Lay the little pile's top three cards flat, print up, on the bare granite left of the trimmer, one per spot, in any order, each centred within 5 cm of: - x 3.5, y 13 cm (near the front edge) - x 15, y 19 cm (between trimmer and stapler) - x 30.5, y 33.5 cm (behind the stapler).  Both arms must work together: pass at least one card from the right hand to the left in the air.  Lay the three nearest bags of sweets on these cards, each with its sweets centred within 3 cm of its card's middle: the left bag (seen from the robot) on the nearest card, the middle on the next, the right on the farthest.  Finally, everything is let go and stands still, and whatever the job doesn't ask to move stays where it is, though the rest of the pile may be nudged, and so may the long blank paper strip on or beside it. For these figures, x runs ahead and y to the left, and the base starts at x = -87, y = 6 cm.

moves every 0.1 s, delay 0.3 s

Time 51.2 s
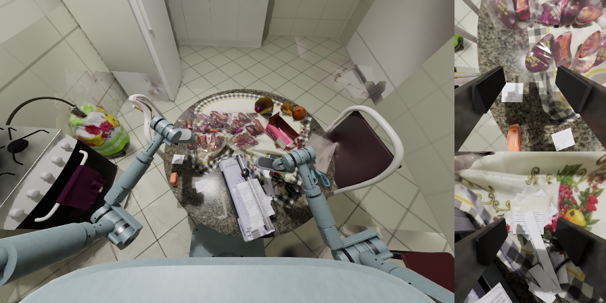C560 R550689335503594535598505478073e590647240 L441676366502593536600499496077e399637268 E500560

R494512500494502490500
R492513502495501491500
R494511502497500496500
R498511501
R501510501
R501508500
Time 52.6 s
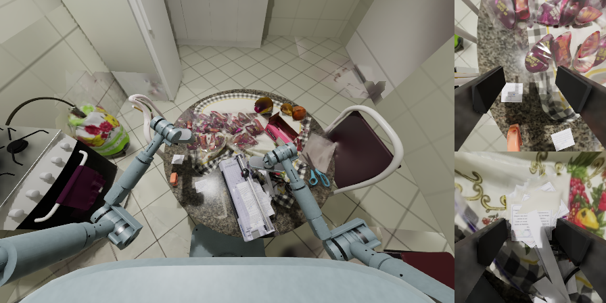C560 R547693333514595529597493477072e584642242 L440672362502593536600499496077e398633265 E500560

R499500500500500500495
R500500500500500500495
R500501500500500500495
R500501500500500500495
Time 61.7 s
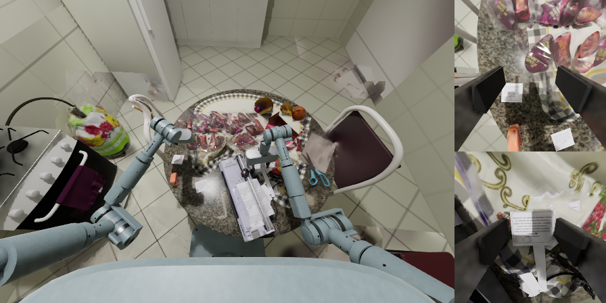C560 R542693337510599505599489512068e565634253 L440672362502593536600499496077e398633265 E500560

R500500500500500500495
R499501499500500500495
R499501500500500500495
R500500500500500500495
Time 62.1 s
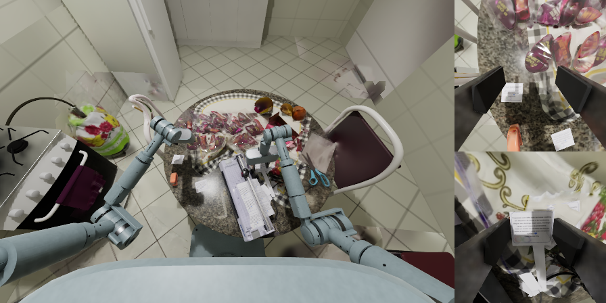C560 R542693337510599505599489512061e565634253 L440672362502593536600499496077e398633265 E500560

R500500500500500500495
R499501500500500500508
R500500500
R500496500
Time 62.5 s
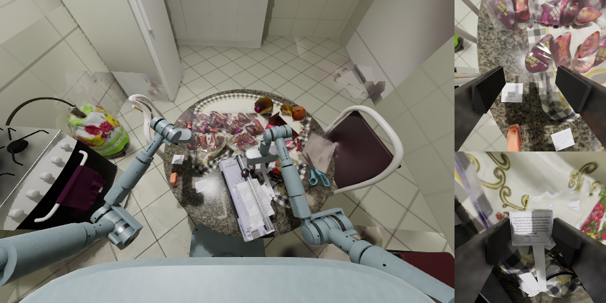C560 R542693337510599505599489512060e565634253 L440672362502593536600499496077e398633265 E500560

R496475498500501501500
R493455496501502502500e502497510
R487450495502502502500e501496511
R483451494502502502500
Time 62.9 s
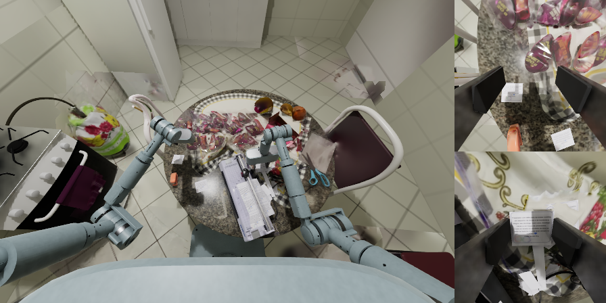C560 R542690335511599504599489511060e565634254 L440672362502593536600499496077e398633265 E500560

R479453492502502503500
R476454490502502503500
R472458487502502502500e489491511
R468462485502502502500e489491511
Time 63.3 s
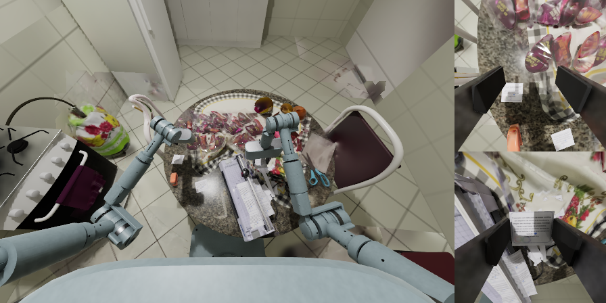C560 R535668332507600506599493508060e562631258 L440672362502593536600499496077e398633265 E500560

R482479492
R495497499
R500502500
hold
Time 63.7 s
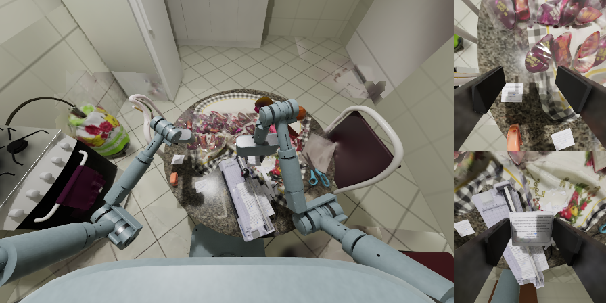C560 R524653327504600509600495505060e557628261 L440672362502593536600499496077e398633265 E500560

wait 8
R497501500e500500500
R487502499502499500500e501501500
R475505497504499501500e502502500
R464509492504498501500e502502500
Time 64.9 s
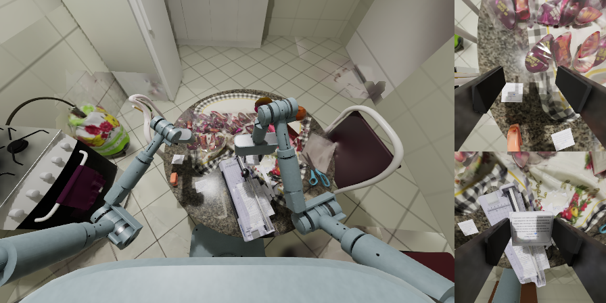C560 R524653327504600509600495505060e557628261 L440672362502593536600499496077e398633265 E500560

R457514487504498501500e503502500
R452519481504498502500e504503500
R450525472502498502500e505503500
R453530465501499502500e505503501
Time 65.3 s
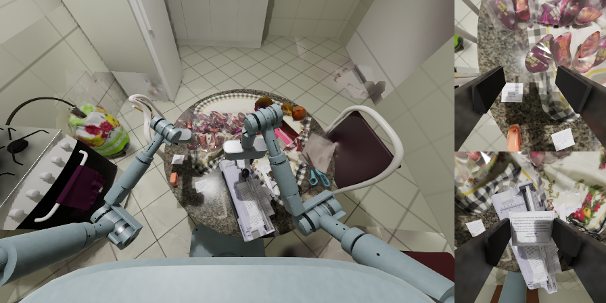C560 R509657324502599515600497506060e558629261 L440672362502593536600499496077e398633265 E500560

R458535460500500502500e506503502
R464539454498501501500e507503502
R473541453497501500500e506502503
R482540455496502500500e507502503
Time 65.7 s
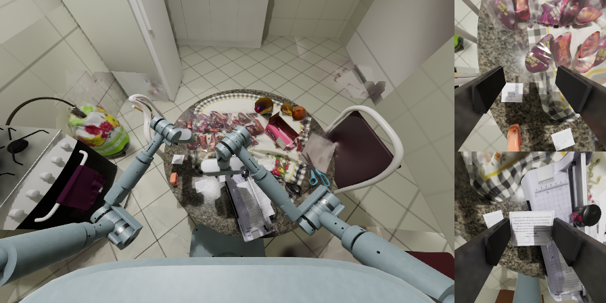C560 R488670309498598517600501506060e560630261 L440672362502593536600499496077e398633265 E500560

R489537459496503499500e506502502
R496532466497503498500e505501502
R499524474497502499500e504501502
R501514485e503501501
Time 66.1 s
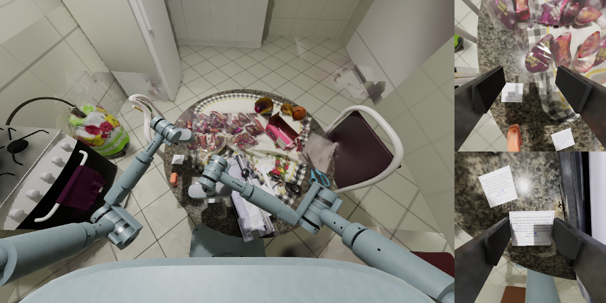C560 R479686290498599512600502502060e563631262 L440672362502593536600499496077e398633265 E500560

R501505495e501500501
hold
hold
hold
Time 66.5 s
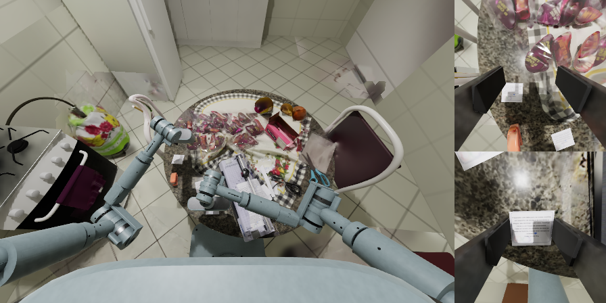C560 R479693283499600509600501500060e564631262 L440672362502593536600499496077e398633265 E500560

hold
R500502499
R500503500
R500504500e495507482
R500504499e493510476
R500504497
R500504498
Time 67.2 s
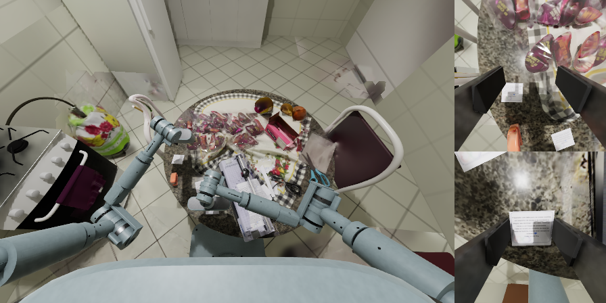C560 R479694285499599511600501500060e564632261 L440672362502593536600499496077e398633265 E500560

R500500500
R500500500
hold
hold
